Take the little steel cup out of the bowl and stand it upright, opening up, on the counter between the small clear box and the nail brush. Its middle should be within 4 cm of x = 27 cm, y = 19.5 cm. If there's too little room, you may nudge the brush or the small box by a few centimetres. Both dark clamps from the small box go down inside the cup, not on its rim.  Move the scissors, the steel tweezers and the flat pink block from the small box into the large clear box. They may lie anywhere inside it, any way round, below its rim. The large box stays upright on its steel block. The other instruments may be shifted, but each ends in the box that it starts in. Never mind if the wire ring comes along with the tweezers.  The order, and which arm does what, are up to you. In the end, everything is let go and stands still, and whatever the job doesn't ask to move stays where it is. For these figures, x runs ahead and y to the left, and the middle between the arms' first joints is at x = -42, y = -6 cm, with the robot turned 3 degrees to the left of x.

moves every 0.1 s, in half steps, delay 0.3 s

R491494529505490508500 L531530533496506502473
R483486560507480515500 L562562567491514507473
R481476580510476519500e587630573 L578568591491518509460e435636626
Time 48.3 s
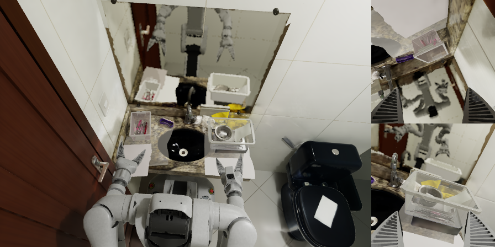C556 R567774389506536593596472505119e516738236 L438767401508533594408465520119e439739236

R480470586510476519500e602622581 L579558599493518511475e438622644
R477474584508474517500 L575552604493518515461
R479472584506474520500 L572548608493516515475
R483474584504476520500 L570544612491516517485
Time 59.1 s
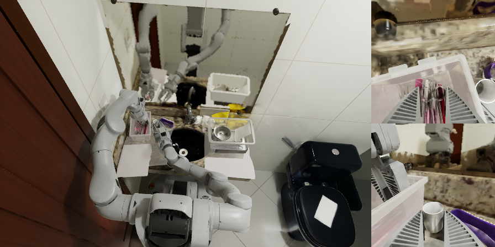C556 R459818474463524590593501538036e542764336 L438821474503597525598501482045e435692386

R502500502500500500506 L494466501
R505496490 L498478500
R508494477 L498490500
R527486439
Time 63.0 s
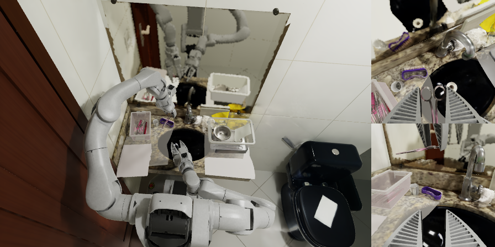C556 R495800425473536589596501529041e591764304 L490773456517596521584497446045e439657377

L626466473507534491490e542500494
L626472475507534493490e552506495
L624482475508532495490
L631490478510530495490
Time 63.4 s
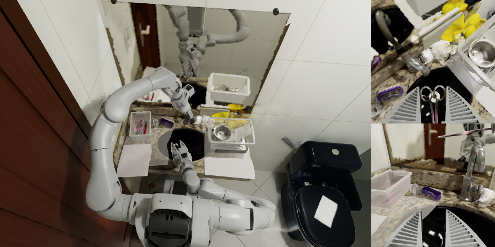C556 R495800425473536589596501529041e591764304 L515764450527594521570496429045e447654375

L637496482512530495490
L639510486513530493490
L641522483513528491490
L633542484515528487490
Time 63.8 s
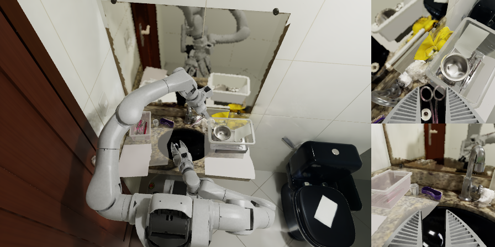C556 R495800425473536589596501529041e591764304 L540759446535591520553499415045e459656373

L627560483517528484490
L607584484517526482490
L595598486514524481490e504584528
L565598488509516485490e502584526
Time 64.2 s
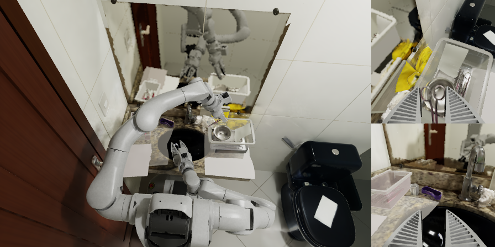C556 R495800425473536589596501529041e591764304 L567764444546586522536505407045e472664371

L543594490503510490490
L524576498501506494490
L514566499
L506538499
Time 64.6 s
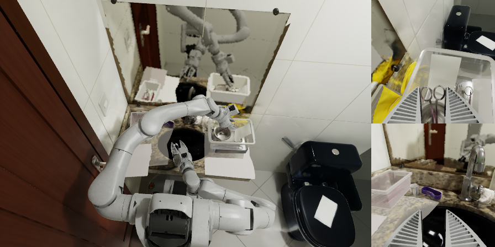C556 R495800425473536589596501529041e591764304 L583780443558578523524510403045e474677375

L504516498e496514504
L502504500502502500514e492506505
L496508498500500500508
L496506500500500500506
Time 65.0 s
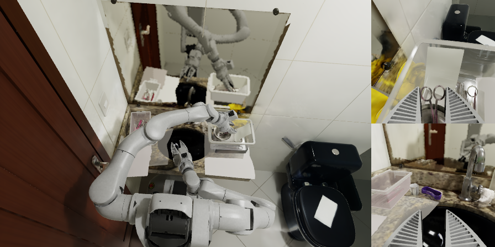C556 R495800425473536589596501529041e591764304 L585790443560577522522510403045e476685375

hold
hold
hold
hold
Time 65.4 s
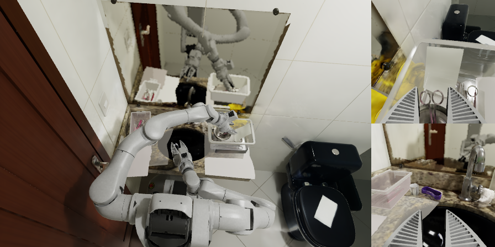C556 R495800425473536589596501529041e591764304 L585791443560577522522511403053e475686375

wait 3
L471456495499506506500
L443414489497510512500
L400422501498516522500
L372458505495522531500
L356472511495524535500
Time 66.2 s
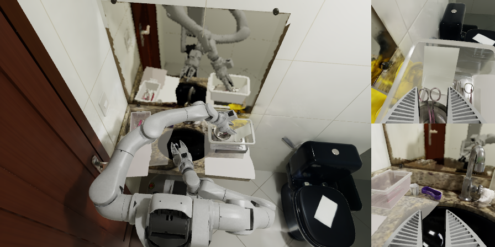C556 R495800425473536589596501529041e591764304 L582787441559579519518510402053e474682376

L363466512495524533500
L366456510497522532500
L372450507499522530500
L372450503498522526500e464456497
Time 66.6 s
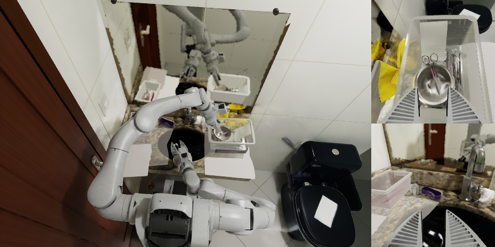C556 R495800425473536589596501529041e591764304 L556779440543590506500507400053e469670375

L368458502498520524500e452456500
L365472496500516522500
L363478496502516522500
L363486494500516520460
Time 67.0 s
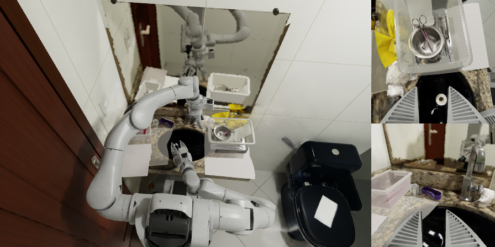C556 R495800425473536589596501529041e591764304 L529772440523597499482503402053e465662374

L363494494500516520460
L363502494500514518476
L365506492502514518500
L367514494501514516500
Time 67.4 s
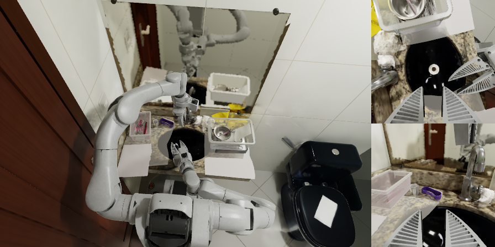C556 R495800425473536589596501529041e591764304 L501770439506600496471498404021e454654373

L369518498499512516500
L370524504497512516500e474494498
L372530503497512516500e482502502
L383544518495512516500
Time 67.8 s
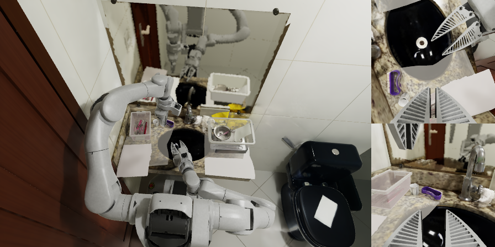C556 R495800425473536589596501529041e591764304 L473773438493600496462494408008e444650372

L388558528491512517500
L409588538487508513500
L431608542485504509500
L451616530486502503500
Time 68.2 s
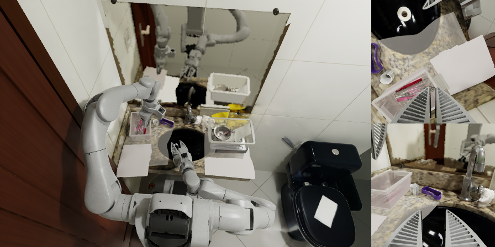C556 R495800425473536589596501529041e591764304 L447780440480598495455486412008e441654375

L463614515490500497500
L472594506493500495500
L476578500495500494500e507584509
L488542497
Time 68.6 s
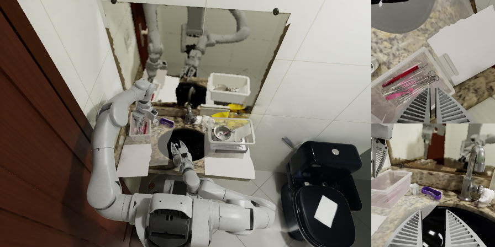C556 R495800425473536589596501529041e591764304 L433799448475596487453477415008e444676384

L500516500
L506502503
L504500504
L506500501
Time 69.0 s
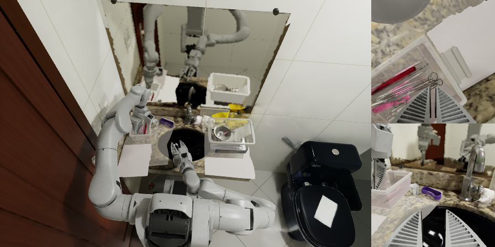C556 R495800425473536589596501529041e591764304 L429811448477596485453475415008e444690386

L506500501
hold
hold
hold
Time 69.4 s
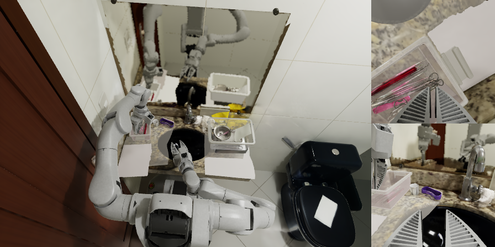C556 R495800425473536589596501529041e591764304 L429811448477596485453475416008e445691386

hold
L495526494498506500500
L491550489498512502500
L487548487496510502500
L491530489
L493522493
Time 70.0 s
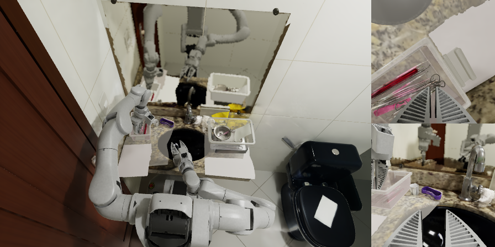C556 R495800425473536589596501529041e591764304 L429814448478596485451476416008e445692386

L493518495
L496510498
L498504498
L498502498500502502495
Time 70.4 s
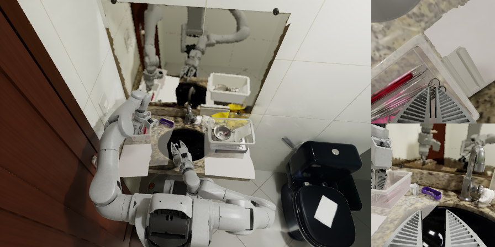C556 R495800425473536589596501529041e591764304 L428820447477596484449474418008e445697386

L498502498500502502495
L496502498
L496502498
L496502498
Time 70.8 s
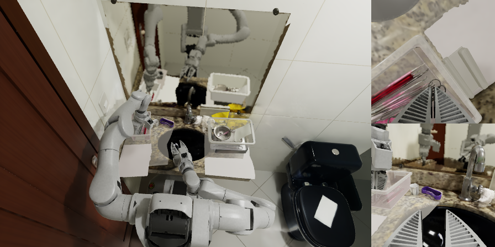C556 R495800425473536589596501529041e591764304 L428821447477596485448474418004e446698386

L498490500500500500506
L502480502
L509454509
L515434511
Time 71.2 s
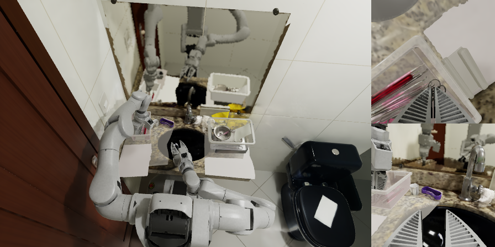C556 R495800425473536589596501529041e591764304 L428821446476596485448474419003e446697386

L515454511
L508480505
L504496502
L504498500
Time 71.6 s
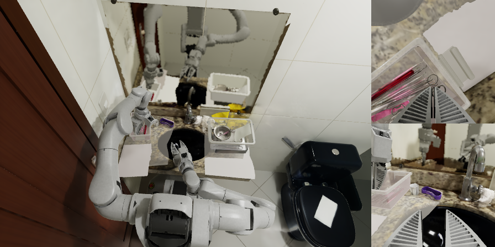C556 R495800425473536589596501529041e591764304 L429813447476596485448474419003e445692386

L504498500
L506498499
L504498502
hold
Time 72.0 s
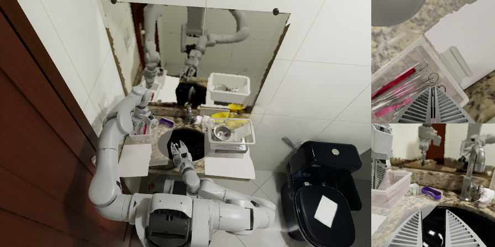C556 R495800425473536589596501529041e591764304 L429812448476596485448474419003e445691386

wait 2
L522468524511496491500
L544436548524490482500
L554416565530486479500
L558416567528486479500
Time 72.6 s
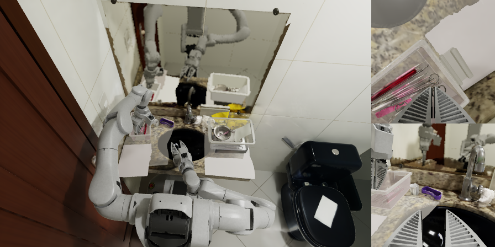C556 R495800425473536589596501529041e591764304 L431811448477596486448476418003e445689385

L574434564524488482500
L582448559523488486500
L585490553517488490500
L585524549511490493500
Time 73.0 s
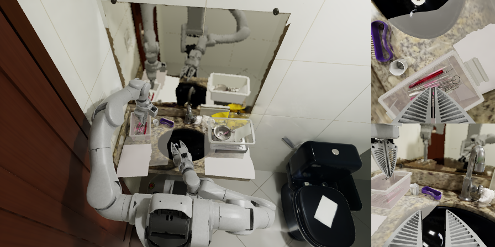C556 R495800425473536589596501529041e591764304 L443797460492600502454498411003e440673383

L548574542508492495500
L511604537506494497500
L495574516
L498534500
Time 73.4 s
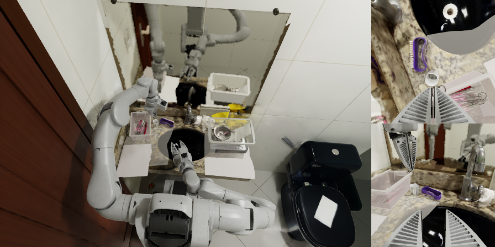C556 R495800425473536589596501529041e591764304 L459796471499599513461512409003e445674383

L500506500
hold
hold
L497514506502502500490
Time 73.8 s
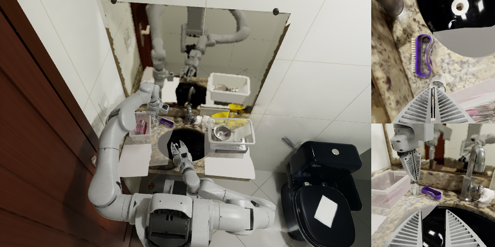C556 R495800425473536589596501529041e591764304 L460807474499599514464513408003e449685385

L495528508
L495530507
L498528502
L500518498498500500514
L500508496498500502508
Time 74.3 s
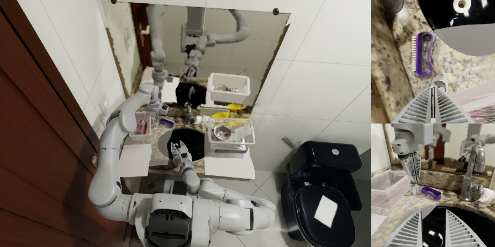C556 R495800425473536589596501529041e591764304 L459810475499599516463514408003e449688385

L500502498500500502506
hold
L494500503
L492500503
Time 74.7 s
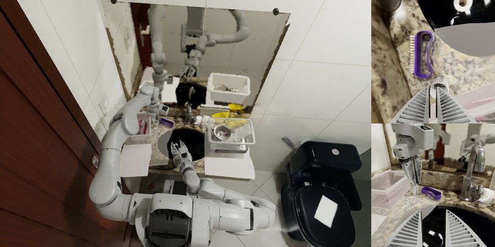C556 R495800425473536589596501529041e591764304 L460813475499599515463514408011e451692385

L494500501
hold
hold
hold
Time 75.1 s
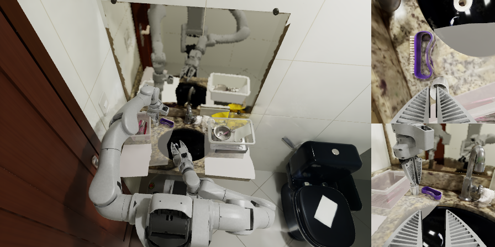C556 R495800425473536589596501529041e591764304 L459813475499599515463514408011e451691385

hold
L502468500502480496500
L506436497505460493500
L506432501509450491500
L502448504509446493500
L494464503509444493500
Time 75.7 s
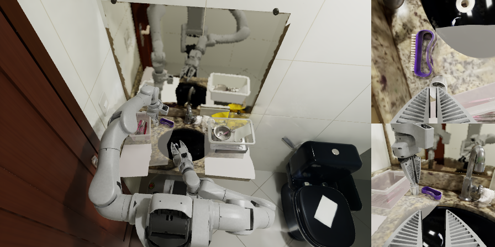C556 R495800425473536589596501529041e591764304 L459810475499599516472515405011e450688385

L492470501509444491500
L476470498507444491500
L461468495507444493500
L445474493507444493500
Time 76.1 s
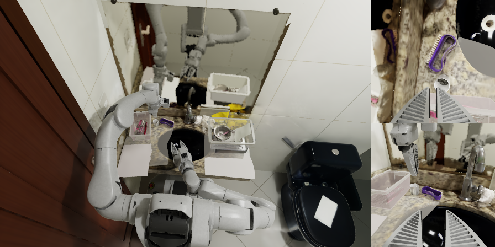C556 R495800425473536589596501529041e591764304 L459801475497597522510522403011e447676383

L433482490507446491500
L435502492509444491500
L441516493509444491500
L451534490505444490500
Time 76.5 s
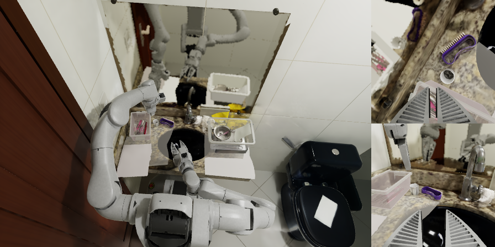C556 R495800425473536589596501529041e591764304 L451795475493596526548526416011e442672383

L457540494507444489500
L463550495507444489500
L465558495507446489500
L474564500505454492500
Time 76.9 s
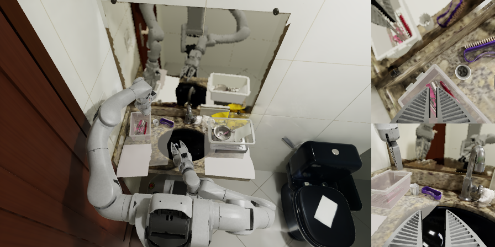C556 R495800425473536589596501529041e591764304 L441797475489595529578527443011e434674383

L480566502505464492500
L496542500503480494500e490534503
L502518498502494498500
L504506498
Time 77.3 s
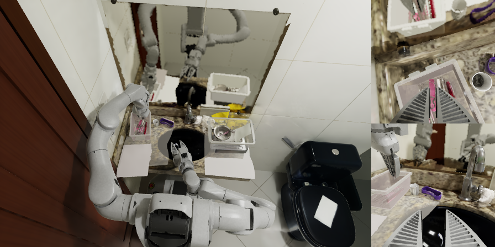C556 R495800425473536589596501529041e591764304 L435808475484594529594524474011e430683385

L502504500
L502502504
L504500504
L504500502
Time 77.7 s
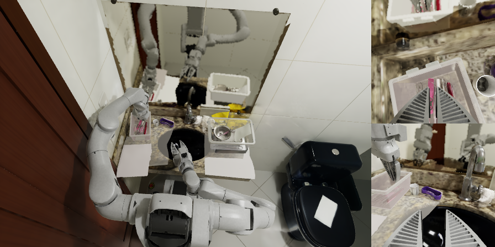C556 R495800425473536589596501529041e591764304 L434811474484594529595523480011e429686385

L504500500
hold
hold
hold
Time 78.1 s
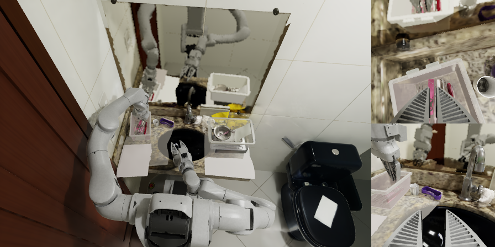C556 R495800425473536589596501529041e591764304 L434812474484594530595523480011e429686385

L505526508496498480500
L509552515495498462500
L497548506494498474500
L492536497495500492500
L499526494
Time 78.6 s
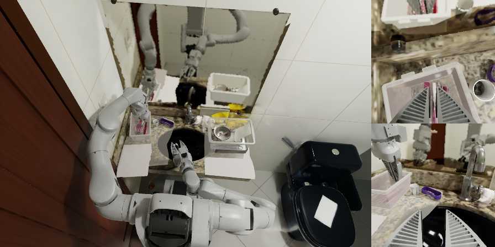C556 R495800425473536589596501529041e591764304 L436814476493595529597513480011e430688385

L497522494
L496514496
L496506498
L496502498500500500495
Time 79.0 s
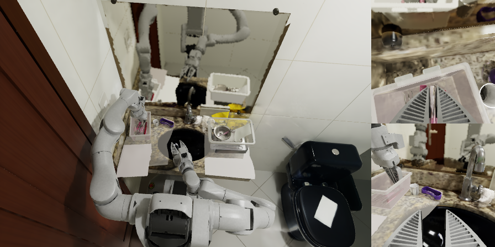C556 R495800425473536589596501529041e591764304 L436820477501596527598505480011e433694386

L496502498500500500495
L496502500500500500495
hold
hold
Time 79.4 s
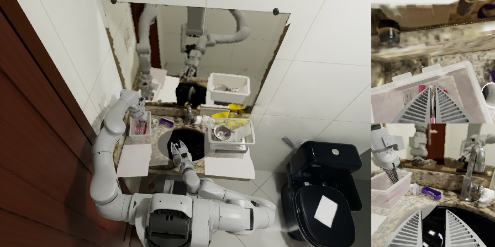C556 R495800425473536589596501529041e591764304 L436822477501596527598505480004e434695386

L500502496
hold
L500492498500500500505
L502480498
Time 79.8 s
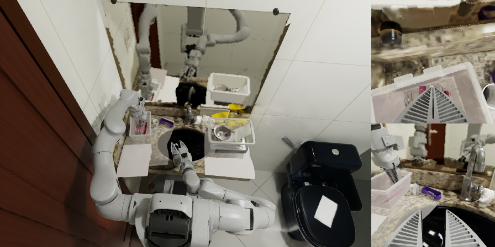C556 R495800425472536589596501529041e591764304 L436821477501596527598505480000e434695386

L504452500
L506430501
L504448504
L502476504
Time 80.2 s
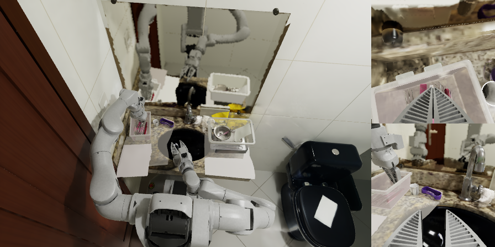C556 R495800425472536589596501529041e591764304 L435819476500596527598505480000e432693386

L502494500
L504496500
L504496502
L502498502
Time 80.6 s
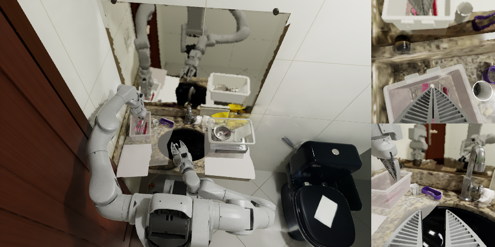C556 R495800425472536589596501529041e591764304 L435812476500596527598505480000e428688385

hold
hold
hold
L500516498500500500514
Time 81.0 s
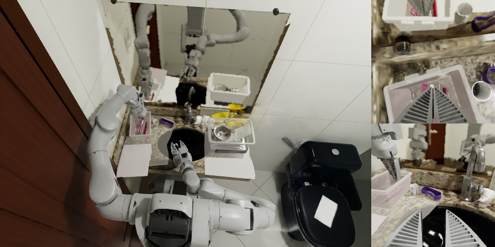C556 R495800425472536589596501529041e591764304 L436812476501596527598505480000e428688385

L498532496500500498508
L498538498500500498506
L492536499e516526503
L496528500
L502516504
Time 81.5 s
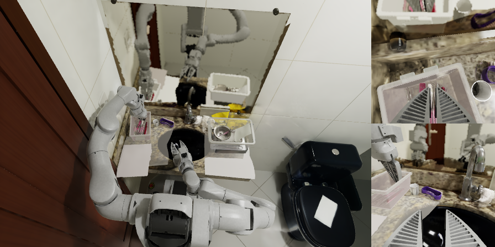C556 R495800425472536589596501529041e591764304 L436815476502596527598504480008e429689385

L502510504
L498506502
L496502502
L494502501
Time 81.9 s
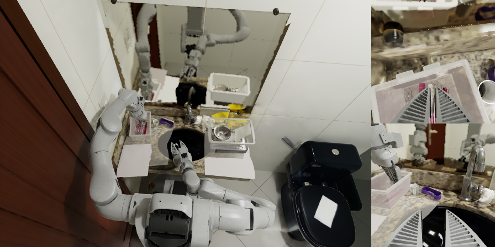C556 R495800425472536589596501529041e591764304 L436819476502596527598503480008e431692386

L494502501
L496502502
hold
hold
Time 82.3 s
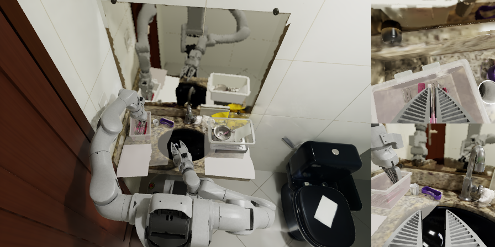C556 R495800425472536589596501529041e591764304 L436820476502596526598503480008e431692386

hold
hold
L500504500
L500506502
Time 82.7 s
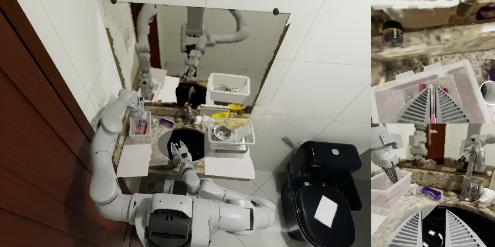C556 R495800425472536589596501529041e591764304 L436820476502596527598504480008e431693386

L500508504
L501508506e530520501
L500508502e526516502
L506502503
L506504501
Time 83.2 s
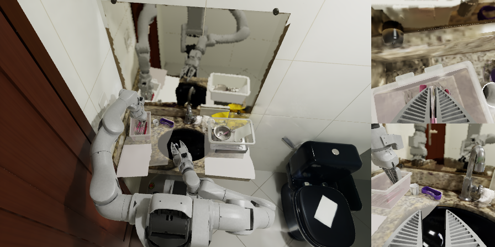C556 R495800425472536589596501529041e591764304 L435821477501596527598504480008e433694386

L502504500
L500504500
L500504498
L502504496
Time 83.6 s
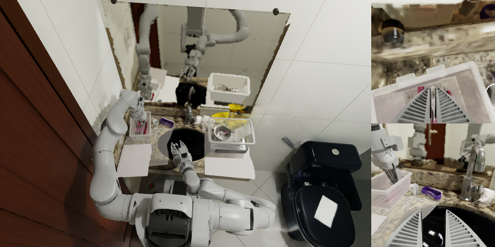C556 R495800425472536589596501529041e591764304 L435822477501596527598504480008e436696386

L502504496
L502502496
L502502496
L502504496
